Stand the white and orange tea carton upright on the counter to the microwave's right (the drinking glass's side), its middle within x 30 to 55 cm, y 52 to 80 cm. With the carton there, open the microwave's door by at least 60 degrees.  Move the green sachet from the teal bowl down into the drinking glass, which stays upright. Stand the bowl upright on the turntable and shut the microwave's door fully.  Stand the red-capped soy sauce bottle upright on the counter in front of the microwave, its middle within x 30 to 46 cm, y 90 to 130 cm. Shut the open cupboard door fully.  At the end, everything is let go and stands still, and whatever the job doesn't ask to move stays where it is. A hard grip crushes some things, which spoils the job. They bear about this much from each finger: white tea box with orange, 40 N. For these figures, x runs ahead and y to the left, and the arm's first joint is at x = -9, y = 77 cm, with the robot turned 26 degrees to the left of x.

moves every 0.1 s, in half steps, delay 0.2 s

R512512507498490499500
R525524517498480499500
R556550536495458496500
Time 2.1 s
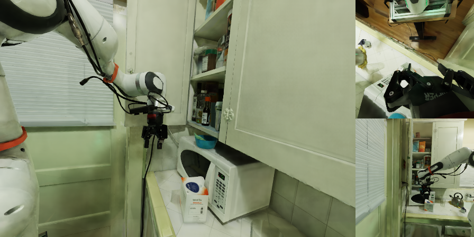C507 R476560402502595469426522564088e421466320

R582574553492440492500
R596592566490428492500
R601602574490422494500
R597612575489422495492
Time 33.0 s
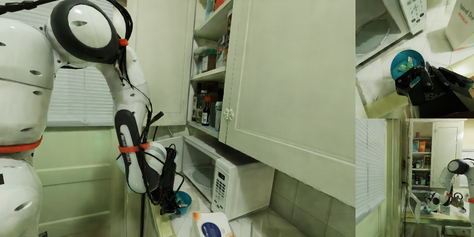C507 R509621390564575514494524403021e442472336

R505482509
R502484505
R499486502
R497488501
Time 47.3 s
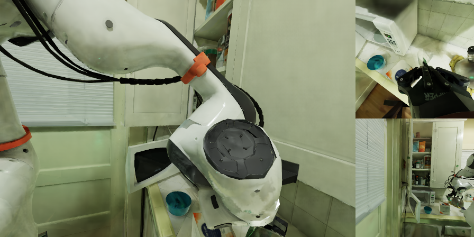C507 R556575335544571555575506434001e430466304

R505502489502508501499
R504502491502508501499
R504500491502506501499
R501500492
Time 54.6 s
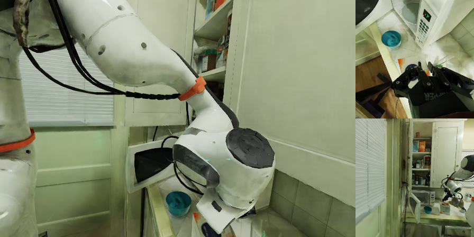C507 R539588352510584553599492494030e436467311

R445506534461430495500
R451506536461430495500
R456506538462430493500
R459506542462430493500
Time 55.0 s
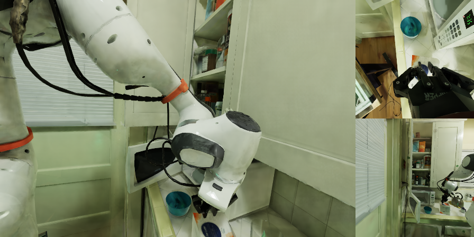C507 R528591356494594535594494532030e434466311

R462506545463430491500
R465506548463430489500
R468506552462428487500
R469508554462428487500
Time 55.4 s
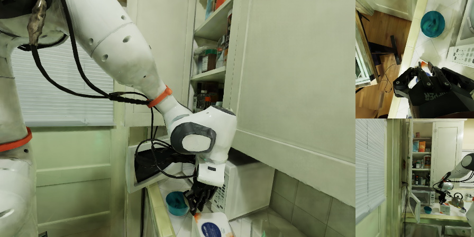C507 R520593361490599512576500565030e433466313

R467512558461430484500
R469516561462430482500
R470522563464430477500
R469526565467430476500
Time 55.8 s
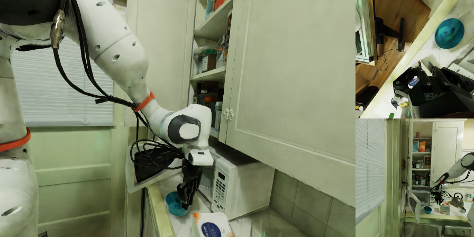C507 R513594368498599489547511588030e431466316

R471528570471430471500
R472528577474430468500
R472530584480430464500
R470532587483430463500
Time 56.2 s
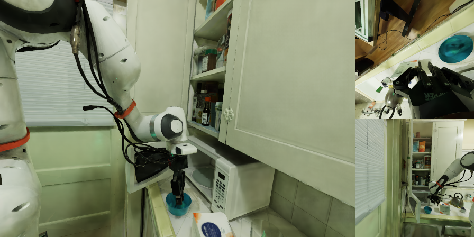C507 R508597376520594473516524596030e430466320

R469536591489430463500
R467536595494430463500
R467538597502430464500
R464540598508430464500
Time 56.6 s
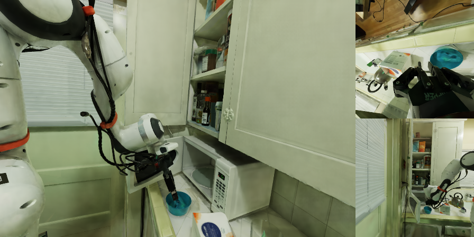C507 R504600386550584476488533593030e430467324

R461540599516432467500
R459542600520432467500
R457542599521432470500
R456544596520434472500
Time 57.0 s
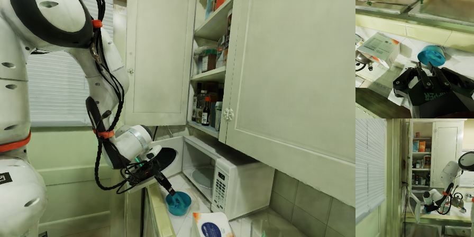C507 R501603398572569502463535586030e430468328

R461538579515448478500
R470532563511462483500
R477524545505478489500
R485518531502488494500
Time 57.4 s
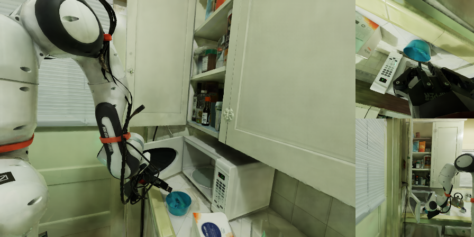C507 R497607409576557531444533576030e432469333

R487514521498494499500
R491512516
R492510514
R492510514
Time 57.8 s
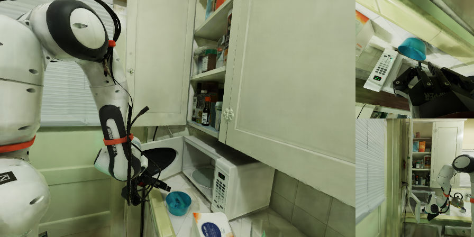C507 R496608411576555535442534574030e433470336

R493510512
R498510510
R500508506
R503506503
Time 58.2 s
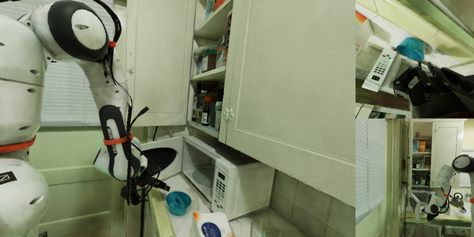C507 R494608412576555536441534573030e433470336

hold
hold
R502498496
R502498496
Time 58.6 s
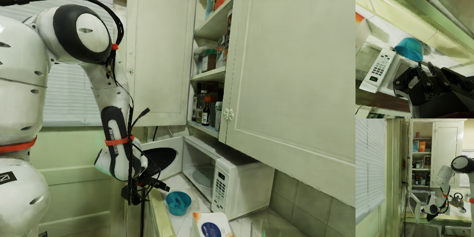C507 R495609413575555536441534573030e433471337

R502498496
R502498496
R502498496
hold
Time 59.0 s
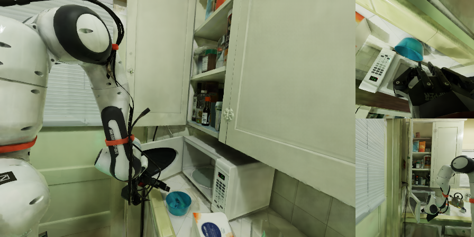C507 R495609413575555535441535573030e434471338

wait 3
R503506499
R509514499
R520530504
R529546508
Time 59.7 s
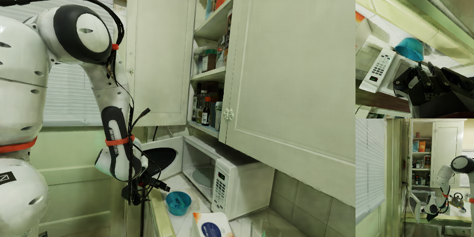C507 R495609413576555535441535573030e434471338

R537552515
R544554520
R537546522
R531536519
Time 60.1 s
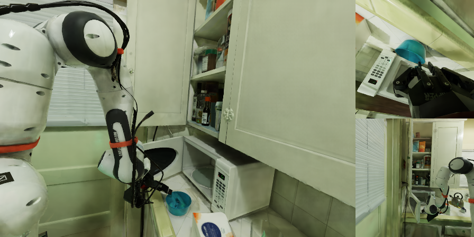C507 R499614413576556534441536572030e437473341

R520524515506500500500
R513516512507498499500
R510510508507498499500
R507508505507498499500
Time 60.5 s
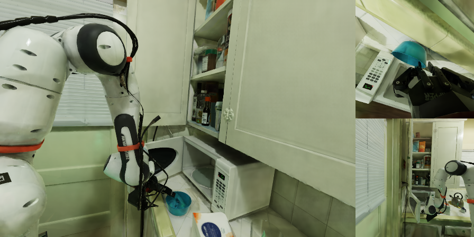C507 R502617415576556533441536572030e440476345

R507508505
R507508505
R506508502504500500470
R503506503502500501470
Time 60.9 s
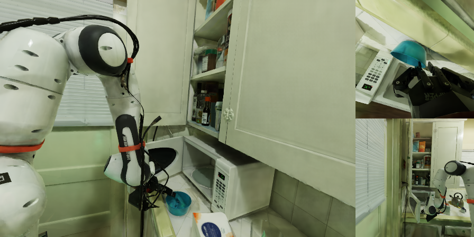C507 R502617415576555535441535573030e441476346

R500504504500500500473
R498500506500500500483
R496500505500500500493
R497498501500500500493
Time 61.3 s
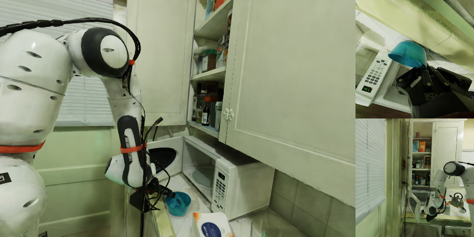C507 R503618415576555535441534573007e441477347

R498498499500500500493
hold
hold
hold
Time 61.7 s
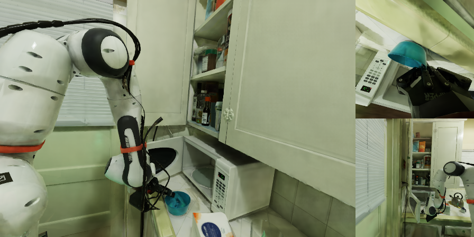C507 R503618416576555536441534573007e441476346

hold
R499488497
R499476497
R499452497
R499428497
R497428492
R493436486
R492456484
R491474481494500504493
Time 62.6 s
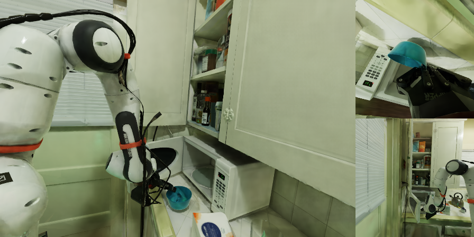C507 R504610418576553537441533574007e439474343

R492488482494500504493
R492494482492500503493
R493496484492500503493
R493494486492500503493
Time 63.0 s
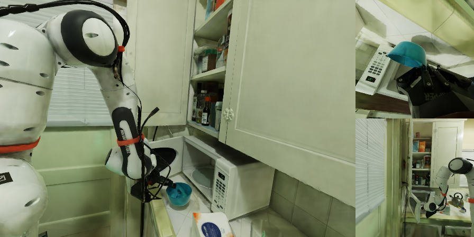C507 R504608417576553537441533574007e437472339

R496492488
R499492491
R500496494
R502500496
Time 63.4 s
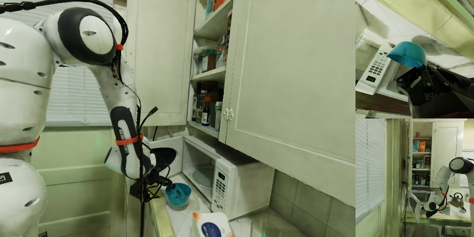C507 R503607416575555536440534573007e436472338

hold
hold
R499502502
R498502504
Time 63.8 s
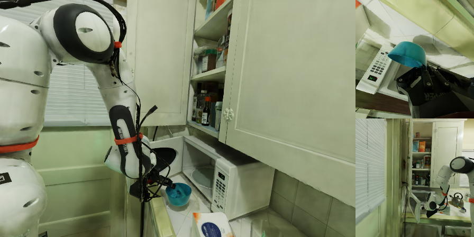C507 R503607415575555535441534573007e436471337

R498502504
R498502504
R498502504
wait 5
R518498518502496501493
R533494535502492501493
R566486575501482503493
R595480611500472504493
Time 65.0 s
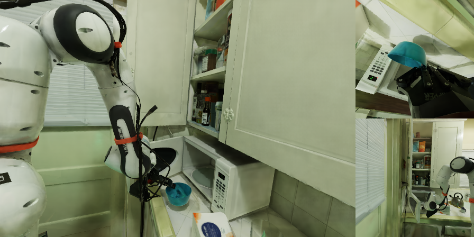C507 R504606416575555536441534573007e437472338

R616480632500466504493
R630484640498466504493
R624498644497470503493
R615510647496472505493
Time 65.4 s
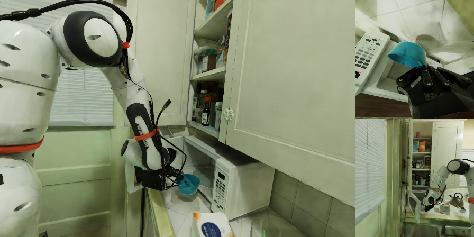C507 R517599432569555546431532565007e443475342

R598522644496478505493
R588530642497480503493
R573540621497484501493
R563546599497488501493
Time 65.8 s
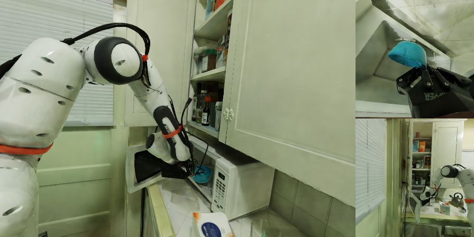C507 R533597451563557553424531558007e453484350

R548552567497492503493
R536552543497496503493
R526544526
R517536516
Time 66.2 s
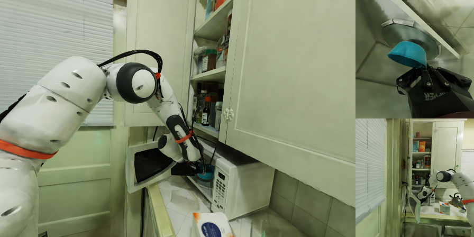C507 R540602462561557555422531555007e461493357

R508526512
R503518508
R500514506
R500512504
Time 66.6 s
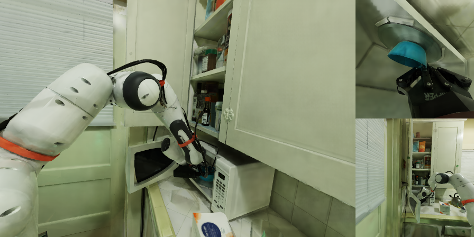C507 R543605463561557555422531555007e463497359

R498512504
R498514504
R499512502
R499510502
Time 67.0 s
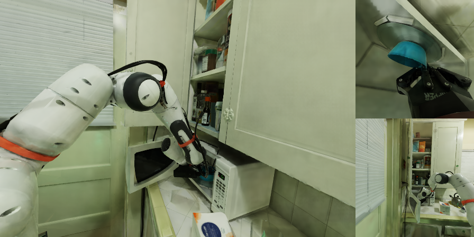C507 R542605464561557555422531554007e463498359

R501504503
hold
hold
hold
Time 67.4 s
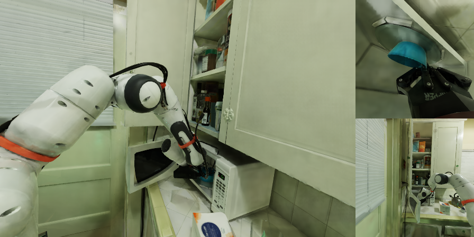C507 R542606464560558555421531554007e464498360

hold
hold
R499500497500500500514
R499500497500500500513
R499500497500500500513
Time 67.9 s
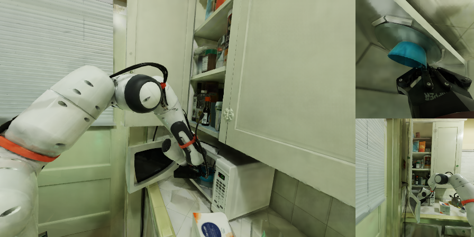C507 R542606464560558555421531554007e464498360

hold
hold
hold
hold
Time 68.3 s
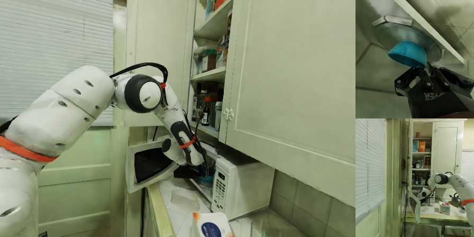C507 R542606464560558555421531553020e463497359

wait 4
R493492495
R490484492
R475466477
R461450464
R430444439
R404444417
R384442398501502498500
R379436385500506496500
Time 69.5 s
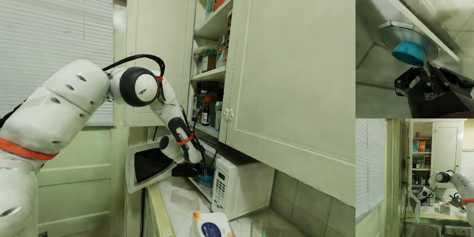C507 R536602459559560555420530552020e459491355

R384418377495510491514
R391400371491516490514
R396382369485520489525
R402370365481522488516
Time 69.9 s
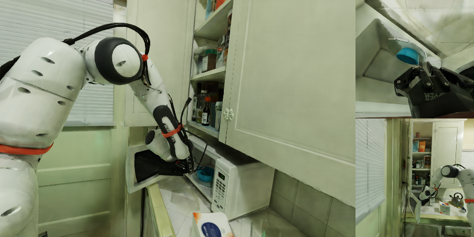C507 R519595445558563552421530553032e447478343

R406368360479522487526
R409370354475522487519
R404384361477520493520
R397394371478520500511
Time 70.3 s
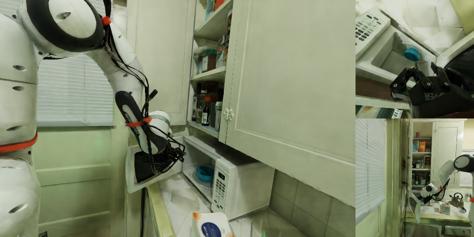C507 R505577431563566541426536557059e430468325

R388414393483518510516
R382428413488516519508
R375450440495514533509
R373466463503514545500
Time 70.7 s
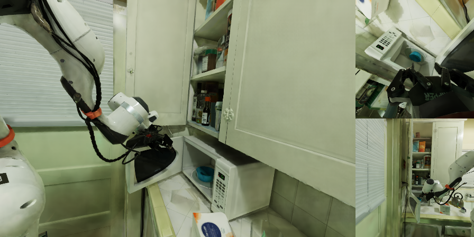C507 R489563419562572530429535561077e415466303

R368484491511512557500
R365496512515510564500
R366506525517510570500
R368510532519508570500
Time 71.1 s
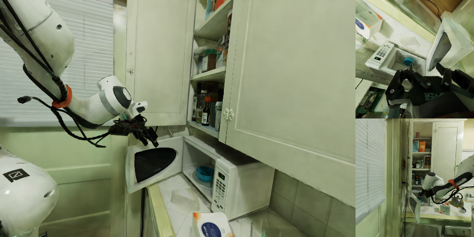C507 R468559418542584533427510568080e413468289

R394510526513506557500
R420506521510504543500
R454502511507502525500
R477500503503500514500
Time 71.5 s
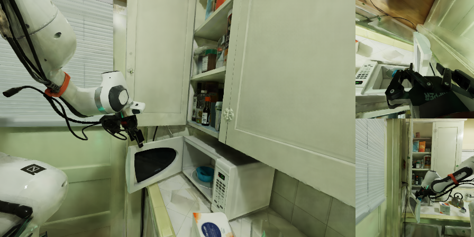C507 R451560423516590540431481570080e420469286

R487502499501498507500
R493502497
R493502497
R493502497
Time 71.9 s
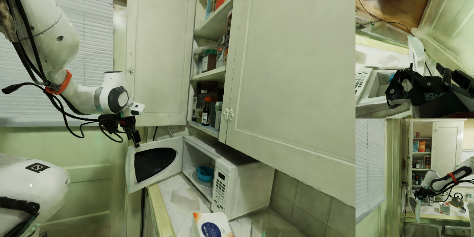C507 R449560424512590541433477571080e422469286

R493500497
R494500498
hold
hold
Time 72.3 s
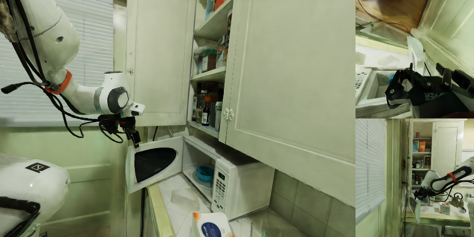C507 R448560424511590541433476570080e422469285

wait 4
R502512501
R502526501
R502554501
R504578502498502499500
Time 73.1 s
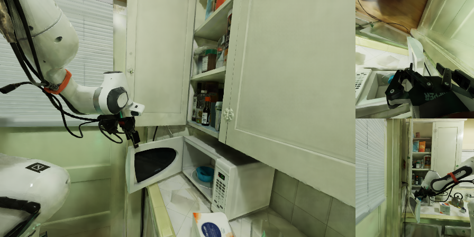C507 R448561423510590542433476570080e422469286

R516580493
R528570484497504497500
R548544468498506495500
R561522456496508494500
